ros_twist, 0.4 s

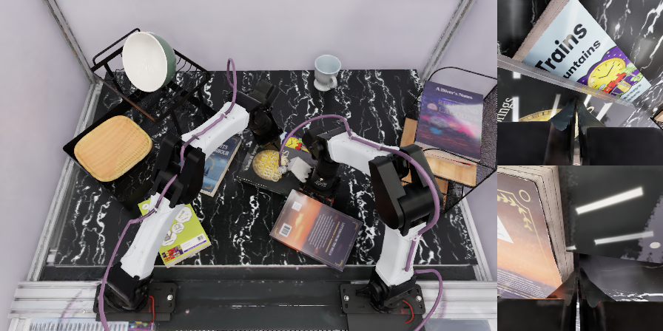R 249 -191 21, -17 10 -98, 87 -45 -20, 0. L 435 -60 48, 26 -35 -90, 29 -86 42, 0. Camera -172 10 975, 50 1 -86, 1 -100 -1

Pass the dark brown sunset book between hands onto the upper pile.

right_twist: {linear: {x: 0.029, y: 0.001, z: 0.000}, angular: {x: 0.00, y: 0.01, z: -0.07}}
right_gripper: {position: 0.000}
left_twist: {linear: {x: 0.000, y: 0.000, z: 0.000}, angular: {x: 0.00, y: 0.00, z: 0.00}}
left_gripper: {position: 0.000}
